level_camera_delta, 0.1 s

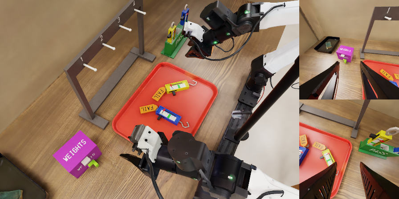R 155 636 606, -57 78 25, 24 -13 96, 53. L -54 550 182, -87 35 35, 37 0 93, 47. Camera 794, 0 86 51, 100 0 0

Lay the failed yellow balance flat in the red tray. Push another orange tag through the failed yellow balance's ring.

R523467522505514522501 L500500500500500500501
